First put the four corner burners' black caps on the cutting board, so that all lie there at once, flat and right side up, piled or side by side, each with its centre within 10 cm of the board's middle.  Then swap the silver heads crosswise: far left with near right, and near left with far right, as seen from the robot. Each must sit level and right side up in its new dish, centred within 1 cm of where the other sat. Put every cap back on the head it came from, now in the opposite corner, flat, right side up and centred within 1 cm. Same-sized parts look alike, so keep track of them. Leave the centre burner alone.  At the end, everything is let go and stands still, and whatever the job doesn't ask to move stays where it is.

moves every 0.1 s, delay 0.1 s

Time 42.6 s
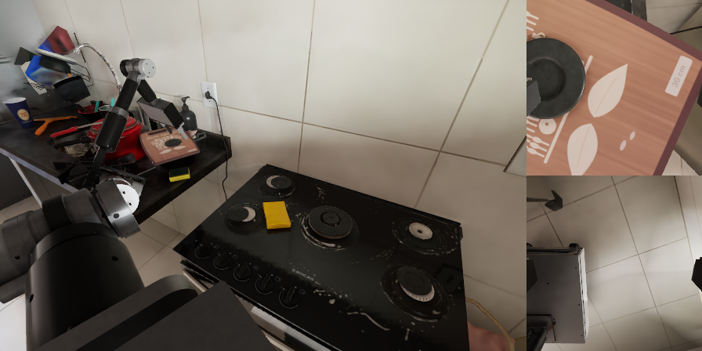C534 R640633213502600503563501423082e623634168 L417608479522591536581503441082e390597385 E551534

L548505453496519507500
L547509453496520507500
L547513453495521507500
L546517454495522508500
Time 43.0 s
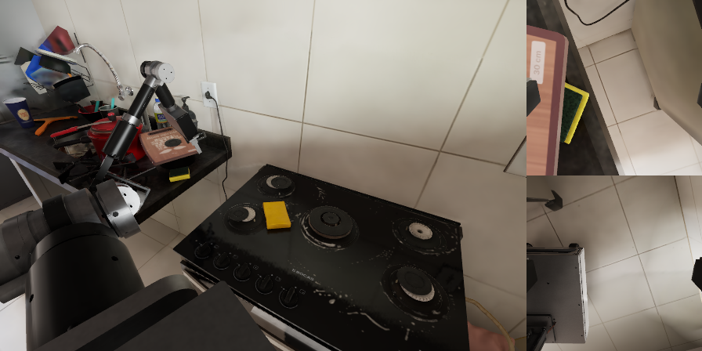C534 R640633213502600503563501423082e623634168 L437612458521595523560506420082e392601384 E551534

L545519455495522508500
L544523455495521508500
L544526456496521508500
L543528456496519507500
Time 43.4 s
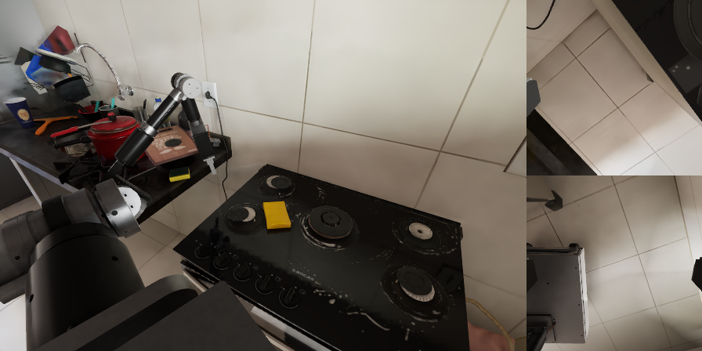C534 R640633213502600503563501423082e623634168 L454619441516598511534505406082e394603385 E551534

L543528456496517506500
L540528459497514505500
L537528462497511504500
L526527473498507502500e515517498
